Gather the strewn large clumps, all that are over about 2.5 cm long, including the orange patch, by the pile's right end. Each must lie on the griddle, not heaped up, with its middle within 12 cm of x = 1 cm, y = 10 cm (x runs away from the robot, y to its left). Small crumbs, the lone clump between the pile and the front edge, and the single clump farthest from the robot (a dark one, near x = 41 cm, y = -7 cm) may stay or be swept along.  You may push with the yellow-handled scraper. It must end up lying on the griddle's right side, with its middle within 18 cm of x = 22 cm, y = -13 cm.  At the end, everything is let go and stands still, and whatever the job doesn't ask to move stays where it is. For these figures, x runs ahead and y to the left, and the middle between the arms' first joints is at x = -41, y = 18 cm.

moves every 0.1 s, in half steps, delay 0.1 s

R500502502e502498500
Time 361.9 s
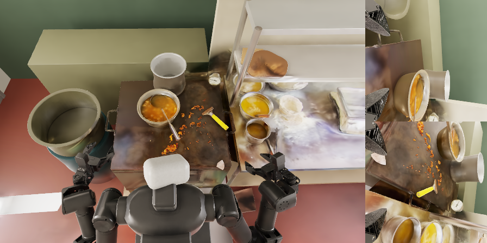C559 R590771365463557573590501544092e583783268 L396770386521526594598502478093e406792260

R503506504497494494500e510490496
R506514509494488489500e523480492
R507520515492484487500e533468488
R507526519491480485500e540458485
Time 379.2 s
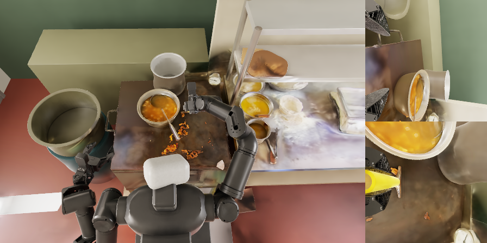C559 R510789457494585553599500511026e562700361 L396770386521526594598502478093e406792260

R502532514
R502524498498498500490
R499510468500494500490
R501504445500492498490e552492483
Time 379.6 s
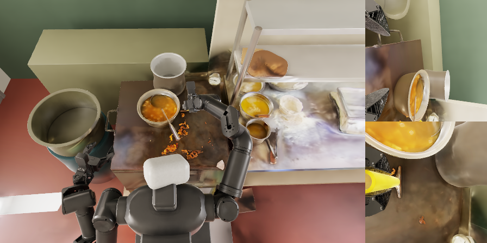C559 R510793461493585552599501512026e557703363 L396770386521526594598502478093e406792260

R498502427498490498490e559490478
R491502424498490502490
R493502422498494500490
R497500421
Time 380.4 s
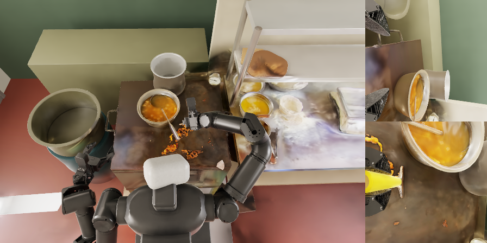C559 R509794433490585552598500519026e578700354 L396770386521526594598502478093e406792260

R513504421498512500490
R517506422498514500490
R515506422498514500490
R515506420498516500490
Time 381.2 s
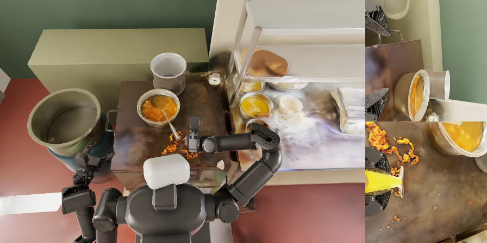C559 R514794401501585553600500497026e590703346 L396770386521526594598502478093e406792260

R495486458
R496474487
R499466508
R502468512
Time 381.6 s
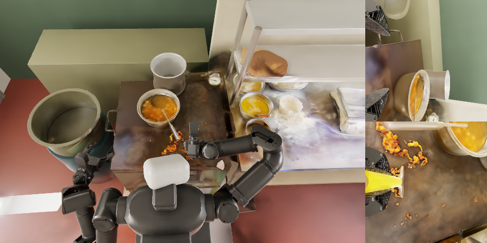C559 R514791394502586552600500496026e591702345 L396770386521526594598502478093e406792260

R502482510
R501492506
hold
hold
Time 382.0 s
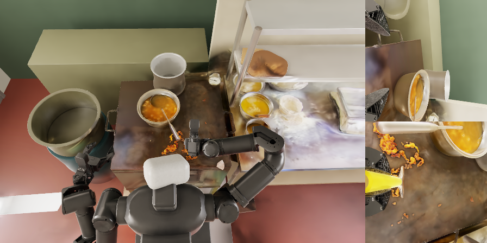C559 R514788395502585552600501495026e592701343 L396770386521526594598502478093e406792260

hold
R501500504504490499490
R499502506508478499490
R502508514514460502490
R504510522521444503490
R513518530521442507490
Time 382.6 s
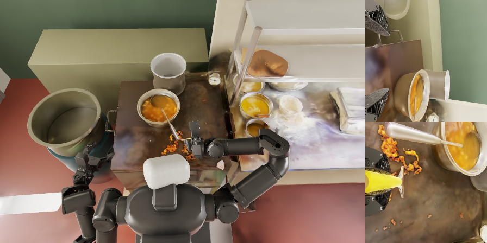C559 R512789398487580558598500520026e597703338 L396770386521526594598502478093e406792260

R513524540522440508490
R499528553520446511490
R482528560516450511490
R454528550509466507490
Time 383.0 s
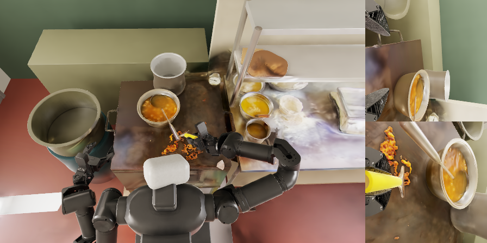C559 R510792407455568558579500561026e605710330 L396770386521526594598502478093e406792260

R436526543505484503490
R437524523503488504490
R460530515500494502490
R482532501
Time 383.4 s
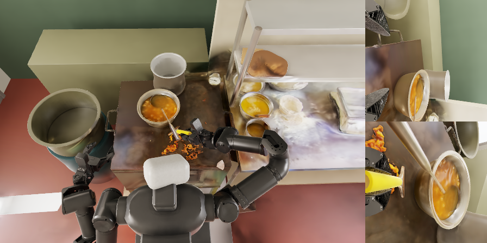C559 R500797415446564554571500571026e599710339 L396770386521526594598502478093e406792260

R493526493500504500490
R500516476500516500490
R496508454498522500490
R496508438496528501490
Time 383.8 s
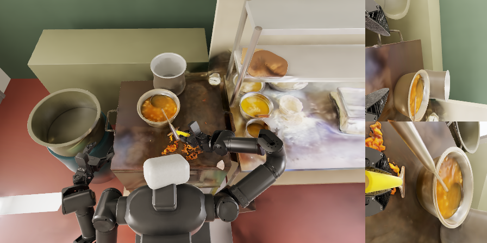C559 R499800413451564559576499565026e597713342 L396770386521526594598502478093e406792260

R493508434498532500490
R490506431498532502490
R486504431496532503490
R486488456496518501490
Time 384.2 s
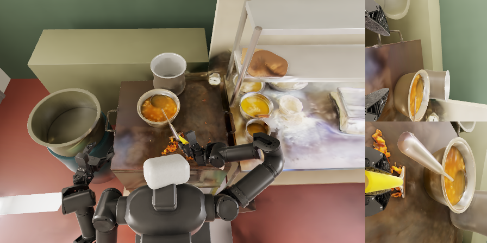C559 R499801404465563569588499547026e596716344 L396770386521526594598502478093e406792260

R484474478496504501490
R492466503
R491468508
R495482505
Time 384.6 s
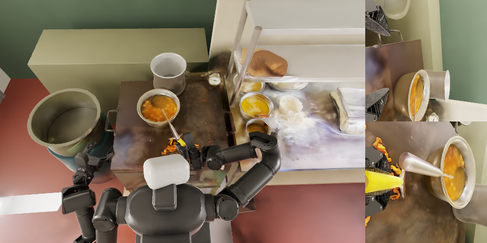C559 R498797399471565570592500538026e594716346 L396770386521526594598502478093e406792260

R496494501
hold
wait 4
R509510503505500503490
R522518508509500505490
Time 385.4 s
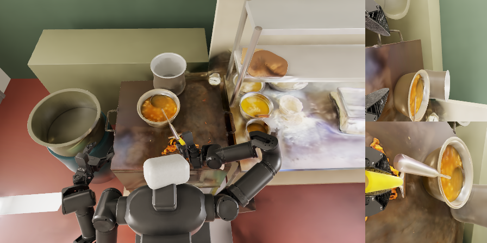C559 R497795400470563571592500539026e595716345 L396770386521526594598502478093e406792260

R554528519517502507490
R577526534528504511490
R604538549526506512490
R616540563522506510490
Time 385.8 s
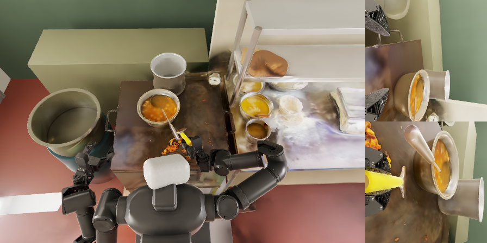C559 R507797406465548581592500540026e603724336 L396770386521526594598502478093e406792260

R625526580517506505490
R622516585511504502490
R619506593508504501490
R618506596506504501490
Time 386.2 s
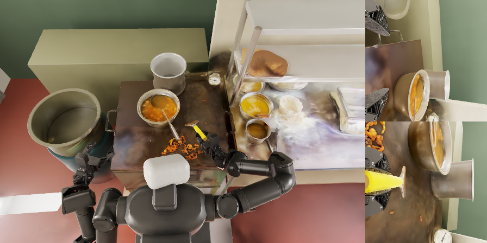C559 R529803421464538585592501539026e609728325 L396770386521526594598502478093e406792260

R611506595504504501490
R607506591
R585510573504502499490
R569510557
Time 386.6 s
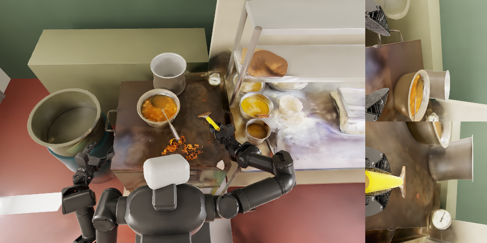C559 R550805438464535586593501538026e609729326 L396770386521526594598502478093e406792260

R540532530504502499490
R525546516508502501490
R510568500507500503490
R508574497507502503490
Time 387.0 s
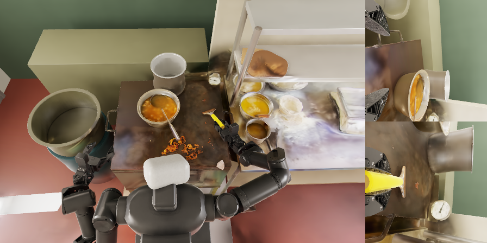C559 R558810445464530588593500537026e606733331 L396770386521526594598502478093e406792260

R503554495
R503538491
R504512499
R502504502
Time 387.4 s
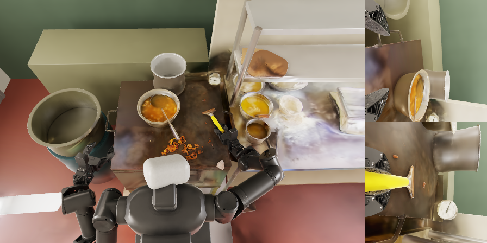C559 R558819444465528589593500537026e602740335 L396770386521526594598502478093e406792260

hold
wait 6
R502502500500500500531
R502502500500500500531
R500500500500500500527
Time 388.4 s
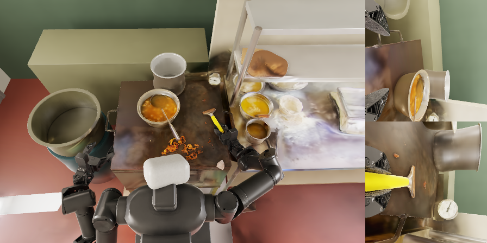C559 R558820444465528589593500537037e602740335 L396770386521526594598502478093e406792260

R498498500502498500511
hold
hold
hold
